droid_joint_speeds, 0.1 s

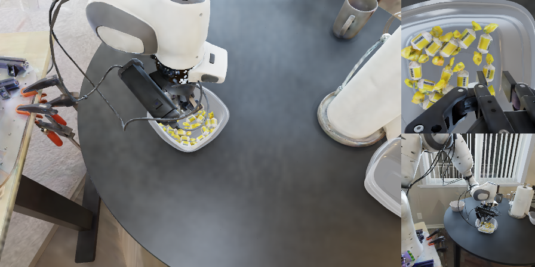R joints 4 27 -6 -125 17 146 -51, 534 -13 43, -7 11 -99, -58 81 13, 26. Camera 560 -374 587, 4 46 -89, 100 -7 1

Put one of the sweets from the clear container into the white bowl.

[-0.01, 0.03, 0.01, 0.00, 0.01, 0.04, -0.01, 0.72]
